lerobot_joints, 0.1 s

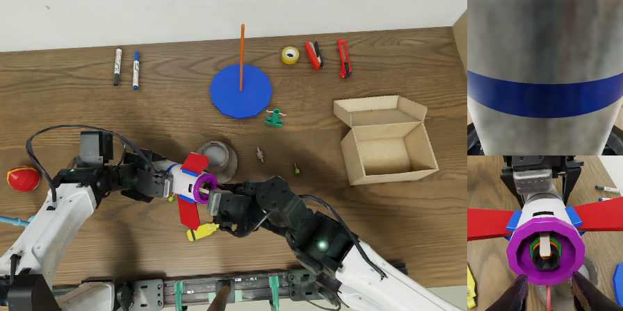R joints 47 51 32 -11 -10 -37, 199 -4 199, 45 73 -52, 87 -24 43, 29. L joints -3 81 43 -30 33 101, 288 149 97, 29 -55 -78, -87 20 -46, 69. Camera 54 -25 835, 34 -2 -94, -7 -100 0
{"right_j1.pos": 46.7, "right_j2.pos": 51.4, "right_j3.pos": 32.1, "right_j4.pos": -11.4, "right_j5.pos": -9.8, "right_j6.pos": -37.1, "right_grip.pos": 30, "left_j1.pos": -3.3, "left_j2.pos": 81.0, "left_j3.pos": 43.5, "left_j4.pos": -30.1, "left_j5.pos": 33.4, "left_j6.pos": 101.1, "left_grip.pos": 71}

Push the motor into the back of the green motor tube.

{"right_j1.pos": 47.0, "right_j2.pos": 51.5, "right_j3.pos": 32.4, "right_j4.pos": -11.3, "right_j5.pos": -9.3, "right_j6.pos": -36.9, "right_grip.pos": 29, "left_j1.pos": -3.3, "left_j2.pos": 81.0, "left_j3.pos": 43.5, "left_j4.pos": -30.1, "left_j5.pos": 33.4, "left_j6.pos": 101.1, "left_grip.pos": 29}
